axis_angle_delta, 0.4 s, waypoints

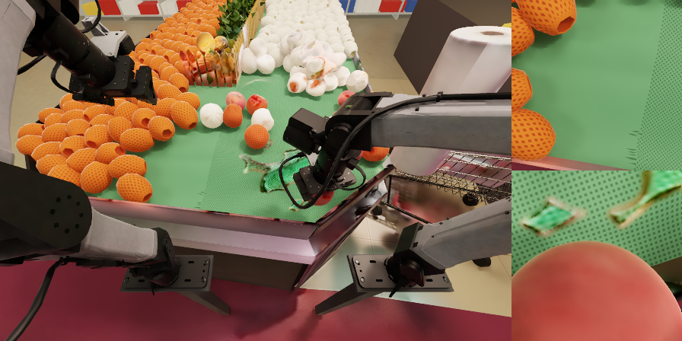R 170 -102 68, 18 -4 -98, 30 -95 9, 79. L 274 318 276, 47 1 -88, 0 -100 -1, 94. Camera -121 36 511, 63 4 -78, 1 -100 -4

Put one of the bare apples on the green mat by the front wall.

right position: -0.3 1.2 0.2; rotation: 0.97 -0.19 -0.15 4.1; gripper: 7.3
